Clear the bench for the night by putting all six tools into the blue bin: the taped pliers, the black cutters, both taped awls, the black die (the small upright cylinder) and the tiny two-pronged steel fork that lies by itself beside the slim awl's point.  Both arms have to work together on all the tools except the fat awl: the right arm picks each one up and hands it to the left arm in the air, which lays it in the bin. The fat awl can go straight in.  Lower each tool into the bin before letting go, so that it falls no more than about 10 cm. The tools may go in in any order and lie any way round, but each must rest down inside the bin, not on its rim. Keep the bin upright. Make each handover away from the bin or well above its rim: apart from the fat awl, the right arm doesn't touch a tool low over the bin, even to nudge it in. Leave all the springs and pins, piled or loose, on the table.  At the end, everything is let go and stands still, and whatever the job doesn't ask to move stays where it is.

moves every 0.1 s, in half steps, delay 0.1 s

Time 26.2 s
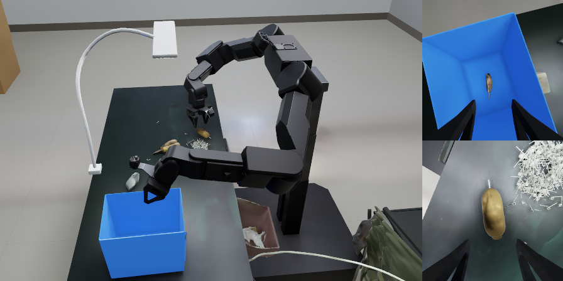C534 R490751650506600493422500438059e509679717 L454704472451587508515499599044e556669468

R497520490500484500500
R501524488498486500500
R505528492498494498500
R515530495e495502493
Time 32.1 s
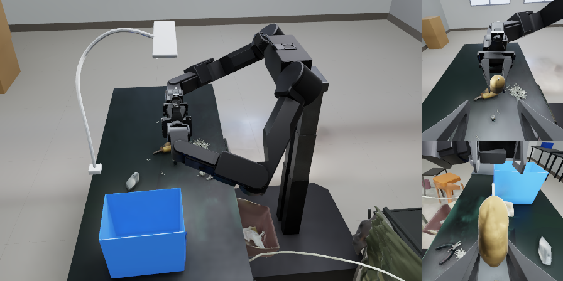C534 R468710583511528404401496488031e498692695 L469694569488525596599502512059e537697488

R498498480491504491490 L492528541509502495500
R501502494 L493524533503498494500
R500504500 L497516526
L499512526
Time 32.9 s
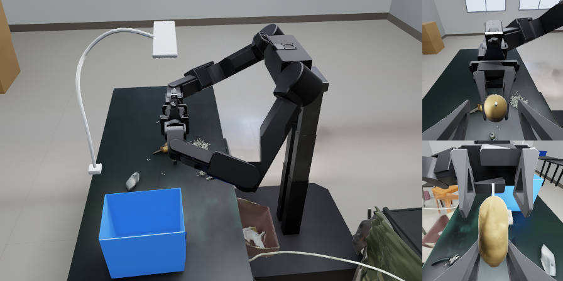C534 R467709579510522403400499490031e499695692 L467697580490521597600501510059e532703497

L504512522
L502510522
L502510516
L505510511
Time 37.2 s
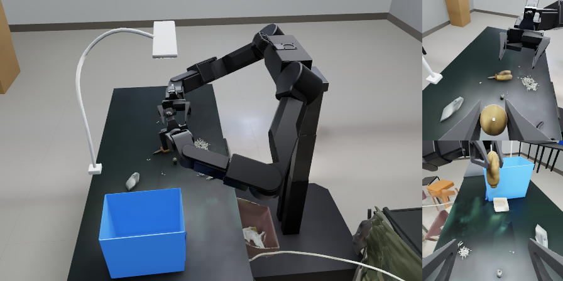C534 R465710590503530405400507499089e502692700 L463697551465539585591491541028e546692480

R496506522515510495500 L491494429487474491490
R500504520512506497500 L497494435489478493490
R498504520512506499500 L495494431487478493490
R496506520514508497500 L493498429485476488490
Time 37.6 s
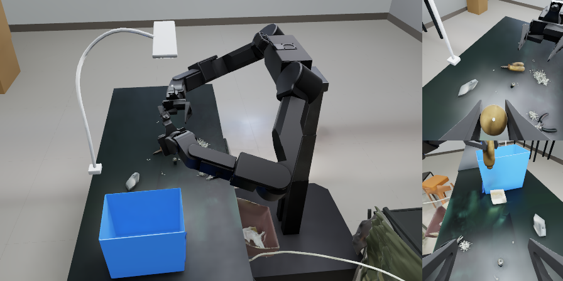C534 R465712592499538408401511505089e503691702 L460697539455548575582489556028e552687475

R498502518512506497500 L495494435487480491490
R496500520512506497500 L493488431489478493490
R492502519514508497500 L489488429487474493490
R492498519512508499500 L493484433486478495490
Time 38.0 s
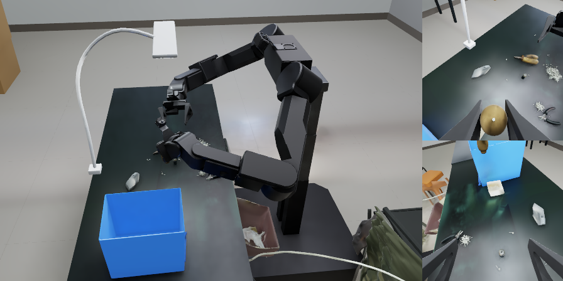C534 R464715594496546411402515512089e503691703 L459699527449558563571488569028e555683473

R494498519512508499500 L491484431486478495490e513482489
R494500519514508497500 L485482426485474492490e509484493
R494498519512506499500 L487482434488478495490
R494498519512508499500e503492508 L489484431488478495490
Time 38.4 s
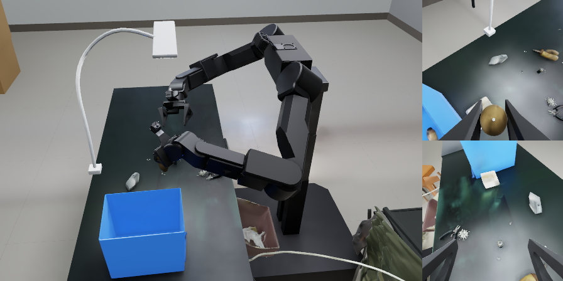C534 R464717595493554416403517519089e503690704 L457698515444567549559490580028e557680471

R492500521514510497500e503494508 L487486414485472490490
R496498518510506499500 L488486422487476493490
R496500518510506497500 L487490426489476493490
R494504519513510495500 L490506419487472487490
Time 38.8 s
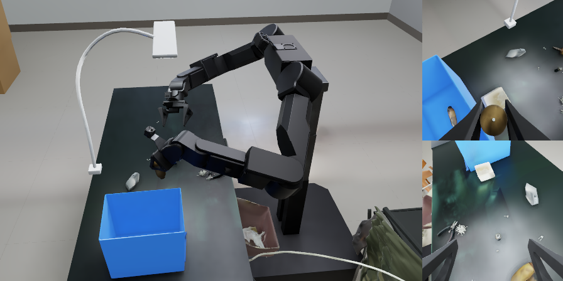C534 R463718597491561421405518525089e503689704 L455698503442573535546494589028e558677470

R494502518510508497500 L493504429489476489490
R496500518510506499500 L495508429489476489490
R494504519514508497500 L498520423489474485490
R494502518512508497500 L497520431493478487490
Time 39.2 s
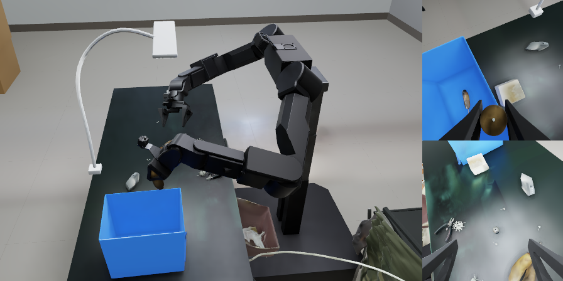C534 R463721599489567427407520532089e503689704 L453701492445581520531498595028e557676470

R494496516512508499500 L499530436493480485490
R494498518514508497500 L498542439494478483490
R495496514510504499500 L499540448497480486490
R493498513512506499500 L495548465499486488490
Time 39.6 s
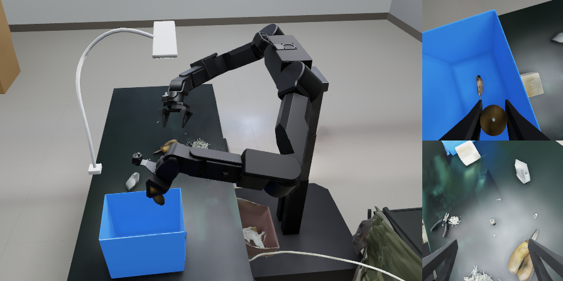C534 R462723602487574434410520540089e502689704 L454708480451587509517500599028e555675470

R492502515515510495500 L493558467497488488490
R495496510510506499500 L494544475499490490490e484494502
R495494506510504499500 L495546485501492492490e483496504
R495498508514508497500 L493550485499494494490
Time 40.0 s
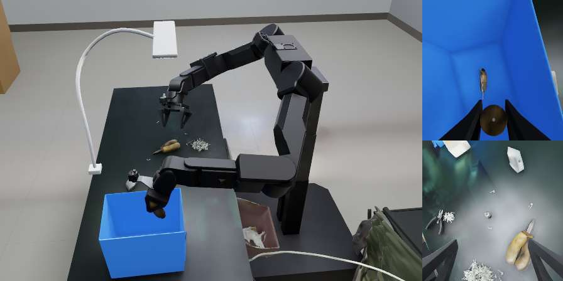C534 R461725605487580441414521547089e502688704 L453719476458591505511500599028e552677471

R493500507517510496500 L494564483499494494490
R495500506517508496500 L494576495501496492490
R493500507516508498500 L498580496501496490490
R491500507516508498500 L501582492499496488490
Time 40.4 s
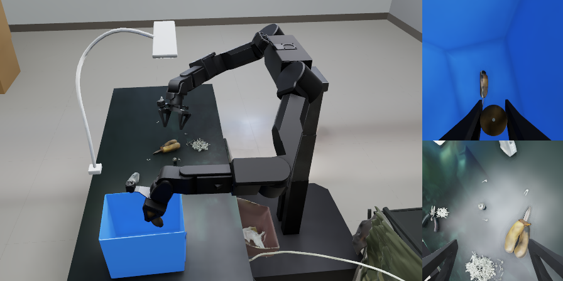C534 R461728608488587452420520557089e500687702 L451730475460591504508500600028e549679473

R493500507517508496500 L501578490499496490490
R491502507517508496500 L499574490501496492490
R489502509516510498500 L503548490499496494490
R487504513519512496500 L507524489499496494490
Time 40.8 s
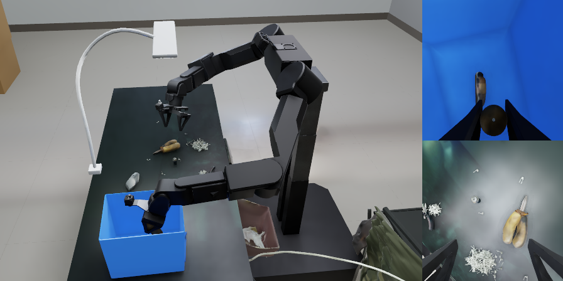C534 R461730610490592463425517564089e497686699 L450743475464593503507499600028e545683476

R487506513519510496500e474462483 L505504490500498498522
R485506513518510498500e470456483 L503500490500498500522
R484506516521510496500 L503500490498498500520
R486510515519512494500 L503500490
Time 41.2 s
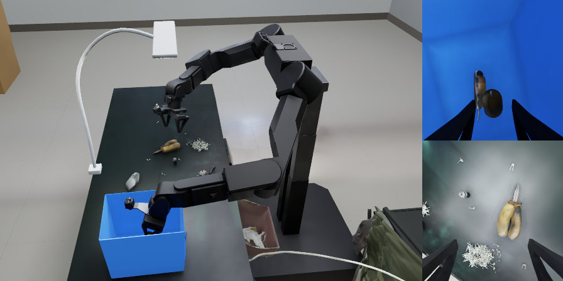C534 R460732613492597476431512572089e493682696 L450745475465594503507500600047e544684477

R489516511517512494500 L505476492500500502500
R485516513519512496500e472458475 L505454492502502504500
R484516515516510498500e470450477 L505428490499504508500
R482512516518508500500 L503412486499504512500
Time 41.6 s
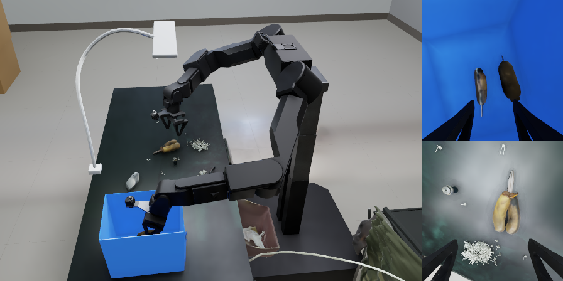C534 R461738615497599488438508578089e490679692 L451741475465594504508499600048e545683476

R485512513512508499500 L501422494499504512500
R491522509510506497500 L501420494499504512500
R489524511510506497500e482474478 L500414498501506512500
R491526511510506499500e482468478 L499416494499504512500e519482488
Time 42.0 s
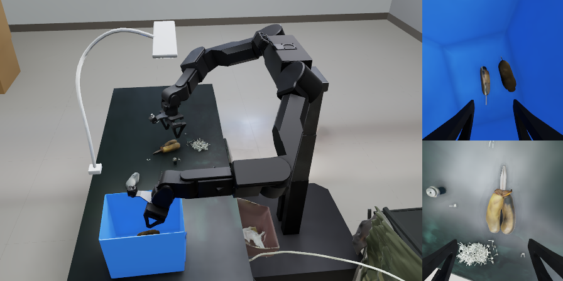C534 R460741616500600495443504582089e488676688 L453729474461592505510499599048e550679473

R485518513510502503500 L497416492499504512500e519482488
R481512504504502504500 L498424498501504512500
R487514505 L501430494499502510500
R491514505e491486489 L501438490497502510500
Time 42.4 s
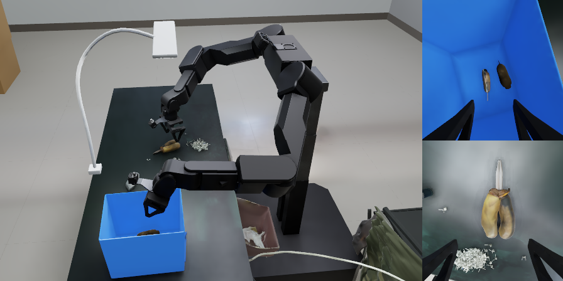C534 R459746617500600498445501583089e486674685 L453717473456590507513498599048e553676471

R497518506e491486489 L498448496499504508500
R495512508506500501500 L500456498499502506500
R484500502 L498458496499500506500
R484498500 L498460496499502506500
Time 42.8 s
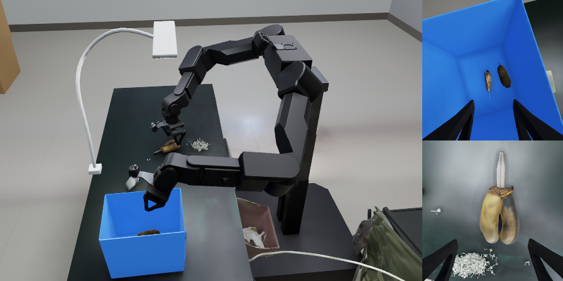C534 R460750618502600499445502583089e485674684 L454711473454588507514499599048e555673470

R486500503 L498464496499500506500e507476493
R487502505 L501464494499500506500e509474491
R492504503 L503468492
R492504503e495488493 L500472496
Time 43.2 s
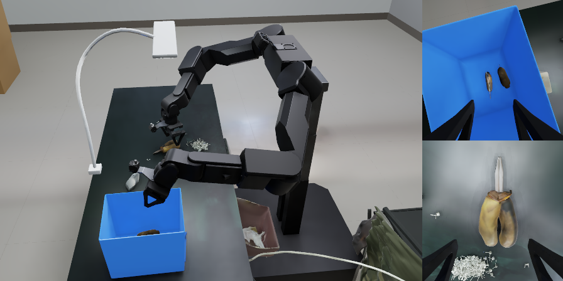C534 R459751617501600499445501584089e485674683 L454707472452587508514499599048e555671469

R494504503e495486493 L500480502
R493498505 L500484502
R486488503 L500486500
R486488501 L500488498
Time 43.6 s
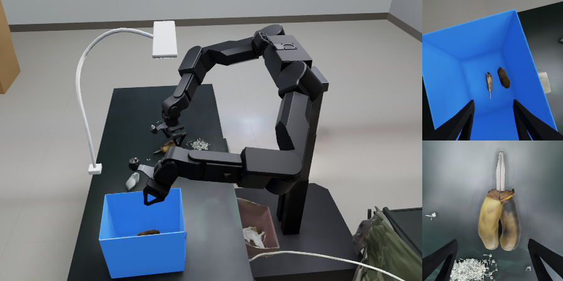C534 R460753618501600500445501583089e485673682 L454705472452587508514499599048e555670468

R488490501 L500488498
R490492501 L500490498
R496496502 L500494498
hold
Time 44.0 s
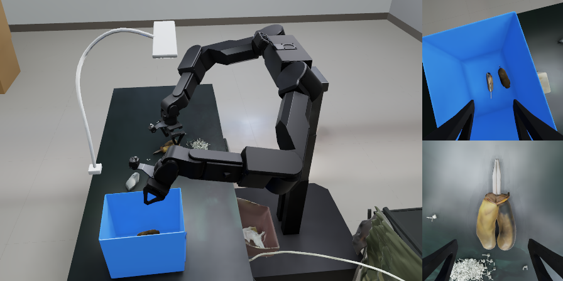C534 R458752618500600500445500584089e484672682 L454704472451587508515500599048e556670468

hold
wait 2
R503508506
R507518513
R511530515
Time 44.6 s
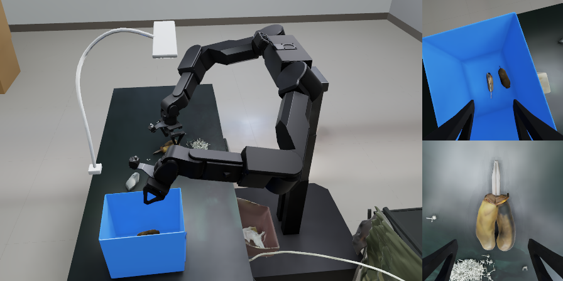C534 R458752618499600500445500583089e484672682 L454704472451587507514500599048e556669468

R511534515
R512540517
R513538515
R509532513
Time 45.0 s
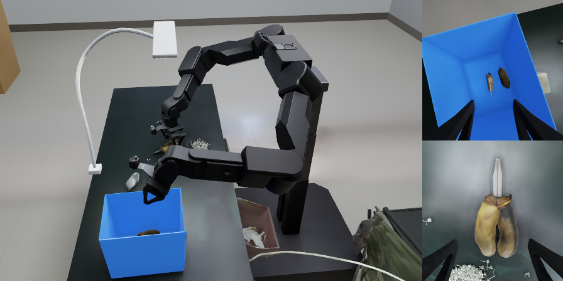C534 R458755618499600499444500583089e485674682 L454704472451587507514500599048e556669468

R507530511
R507530511
R509530509
R512526505
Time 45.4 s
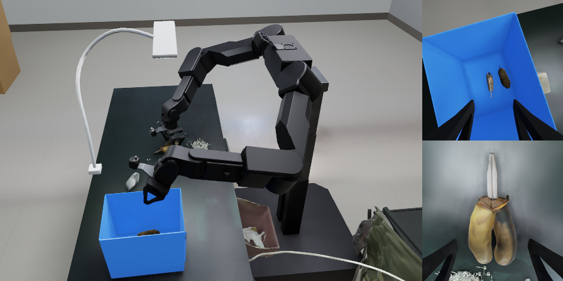C534 R458758619499600499445500584089e485675682 L454704472451587507514500599048e556669468

R512520503
R510514501
R510514501
R510514501
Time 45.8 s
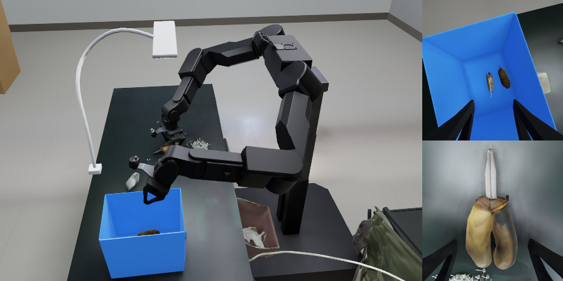C534 R458760620499600500445500584089e485676682 L454704472451587507514500599048e556669468

R510512501
R504506500
hold
hold
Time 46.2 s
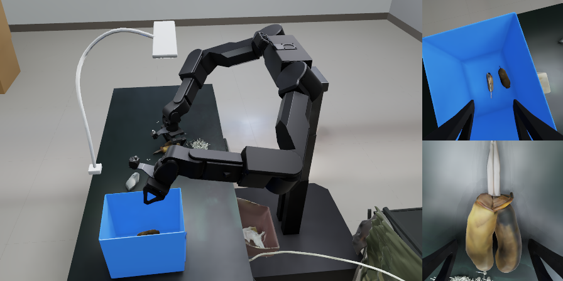C534 R459761620500600500445500584089e486677682 L454704472451587507514500599048e556669468

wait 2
R500500500500500500460
R500500500500500500460
R500500500500500500460
R500500500500500500460
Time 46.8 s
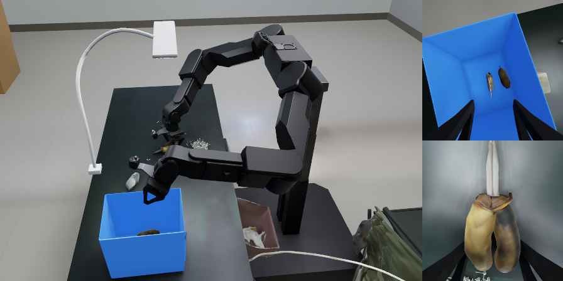C534 R459761620500600500445500584060e486677682 L454704472451587507514500599048e556669468

R500500500500500500460
R500500500500500500460
hold
hold
R502472500 L500496520501508506534
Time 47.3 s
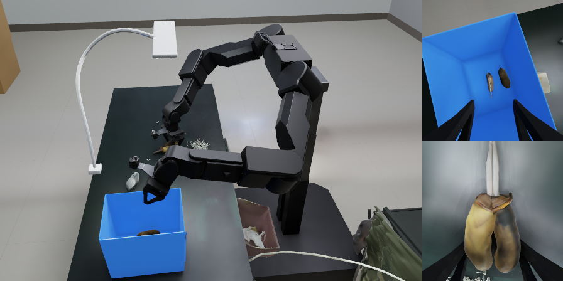C534 R459761620500600500445500584060e486677682 L454704472451587507514500599048e556669468

R500442500 L500492538503514510534
R499416494494494503490 L504494557503520512521
R485400492489494509490 L505498565505522513500
R484414502491498507490 L506500557503520508500
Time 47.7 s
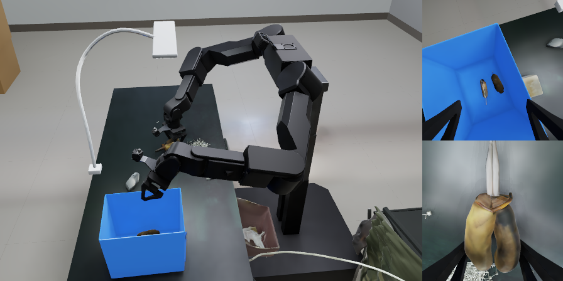C534 R461754618500600499443501582060e485674683 L453701479445583514524499597081e557670468

R491430491483490510490 L504494559503522510500
R498438478473484513490 L505492571507524515500
R499452490481490510490 L507498551505516509500
R497460492481490510490 L509502553505518509500
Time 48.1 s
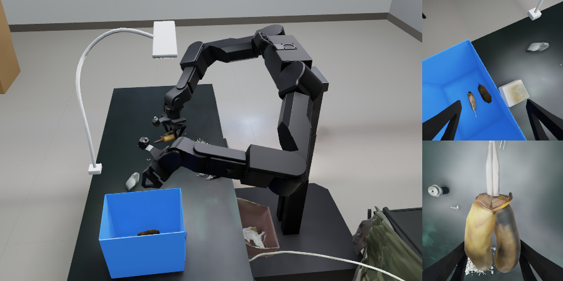C534 R461743614495599488436506577060e486670689 L454699491441577525538498593081e559671468

R498460480475484513490 L507494565507524513500
R499466492481490508490 L509500551505518507500
R503472494481490508490 L508500555507520507500
R504472484475486512490 L509498569511526511500
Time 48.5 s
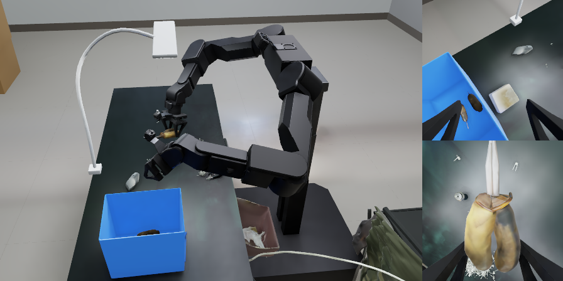C534 R460738610490596473429512569060e488669693 L455697500440572535549498587081e559672468

R505476492483492506490 L509504553507518507500
R503476494483490508490e517512528 L510506559510518505500
R502468482475484513490e521514530 L513502574513526509500
R504466482471484513490 L515502586515530510500
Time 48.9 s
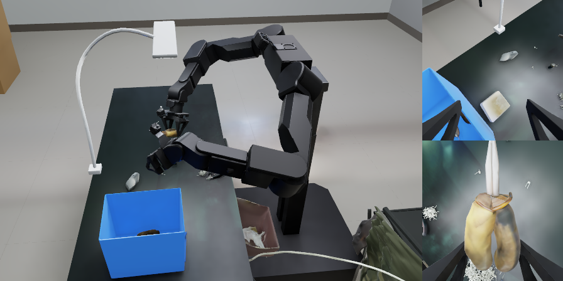C534 R462734604488590458421516558060e490671696 L457696509442566547561498579081e559673468

R502464484471484513490 L517504586515530508500
R500462482471484513490 L518500584515530510500e482540516
R500464482473484513490 L518502584515530510500e478542520
R498468484473484513490 L517502586517530508500
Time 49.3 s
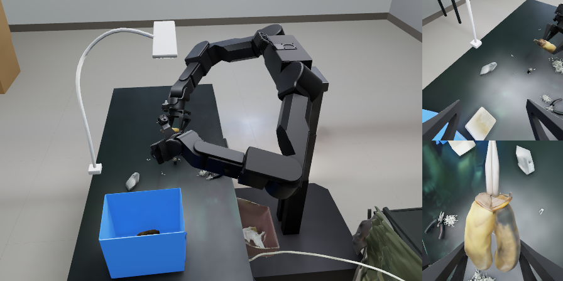C534 R464728597488577438411520542060e493673700 L460694524449557564576496565081e556677470

R493468485472484515490 L518500582517530508500
R489470489472486515490 L518498580515530510500
R489470489473488513490 L518500582515530508500
R489470487473486513490 L516500582517530508500
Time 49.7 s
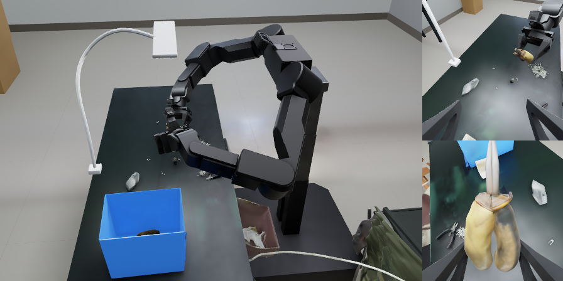C534 R466722590492561421404518523060e494675700 L464693539460547579588497547081e552683474

R492470483473484513490 L514496582517530510500
R490470479473486513490e503520492 L508500579517528508500
R495468471473486511490e499524486 L506504581517526508500
R498476478481492506490 L498506556512516503500
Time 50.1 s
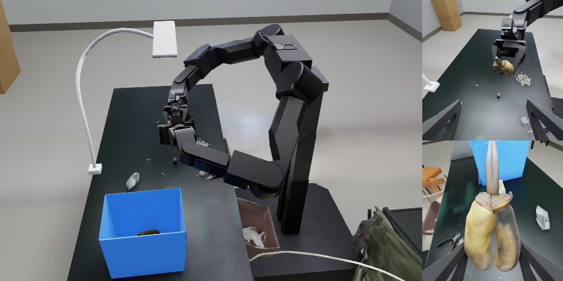C534 R466717587498544410401511508060e494678700 L468692554475536590596499527081e545689479

R494476481483490508490 L496512556512514503500
R496468479477486512490 L498514564514516505500
R492476479481492508490 L496514560514512501500
R496478479483492508490 L496516560514512499500
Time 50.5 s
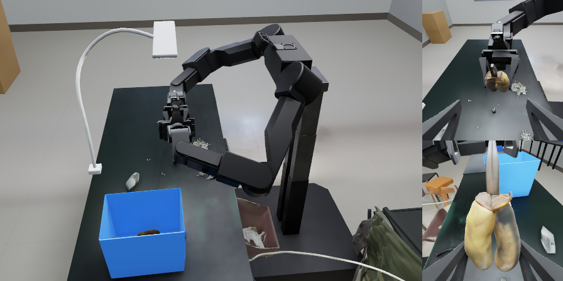C534 R467713582504531405400505497060e493680696 L468694565485528595599501516081e539695486

R498478482481488508490 L495526552512510501500
R493478485485492505490 L491524545510508499500
R491486491494500503490 L496516544508504497500
R492488501 L495516534
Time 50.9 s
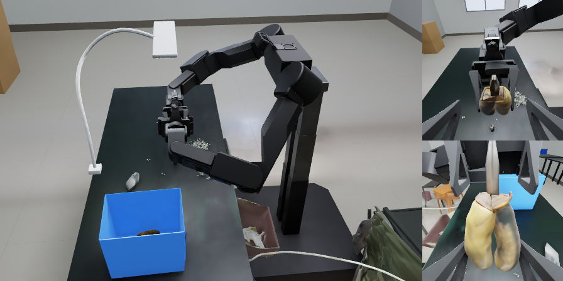C534 R468711579510522403401501490060e492682693 L468696574491522597600502509081e534700493

R496490502 L499514530
R496490504 L503510532
R496488502 L503510528
R496490502 L503508526
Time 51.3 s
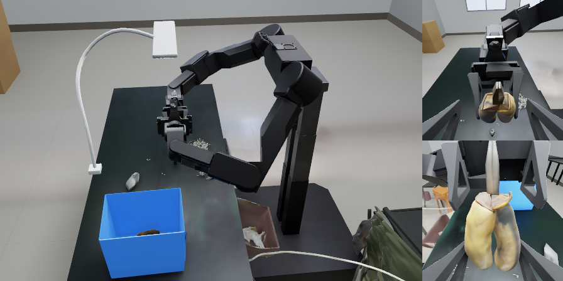C534 R468710579510522403400500490060e492682693 L466698578490522597599501510081e532702495

R498492502 L505508527
R498494504 L504508524
R498496504 L506508525
L505506527
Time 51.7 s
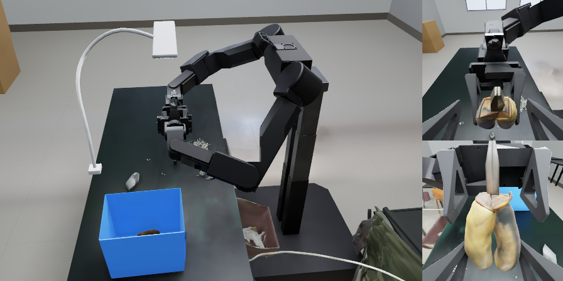C534 R467710579509521403400500491060e492682693 L466699581490522597600501510081e531704497

L506504521
L505504515
L505504509
L503504508
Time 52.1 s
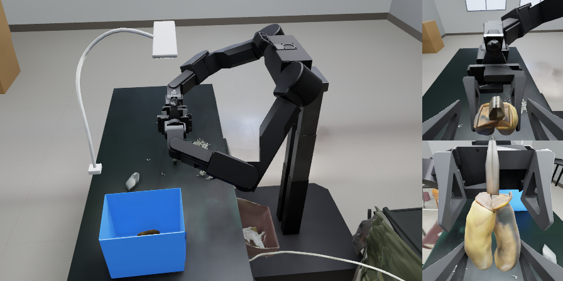C534 R467710579509521403400500491060e492682693 L466699583490522597600501510081e531704499

L505504509
L505504509
L503504508
L502500504
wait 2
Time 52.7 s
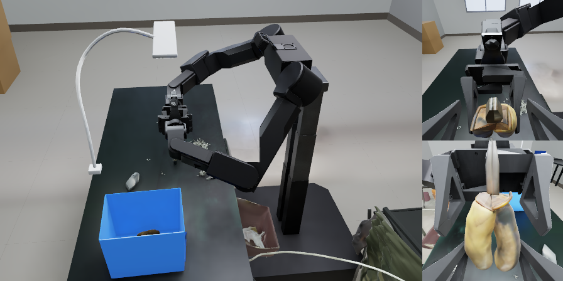C534 R467710579509521403400500491060e492682693 L467699584491521597600500509081e531705499

hold
L500500500500500500460
L500500500500500500460
L500502500500500500460
L500500500500500500460
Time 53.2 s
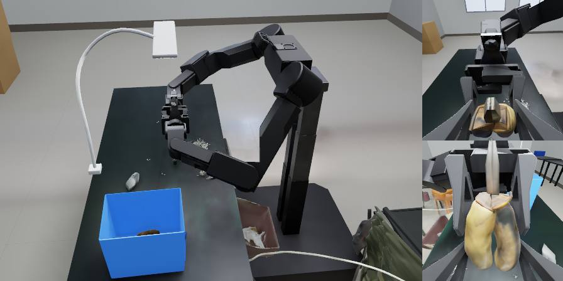C534 R467710579509521403400500491060e492682693 L467699584491521597600500509050e531705499

L500500500500500500460
L500500500500500500460
hold
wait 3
R500500500500500500525
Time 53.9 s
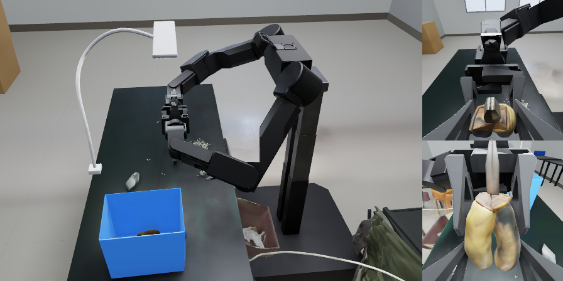C534 R467710579509521403400500491060e492682693 L467699584491521597600500509050e531705499

R500500500500500500525
R500500500500500500523
R500502500500500500506
hold
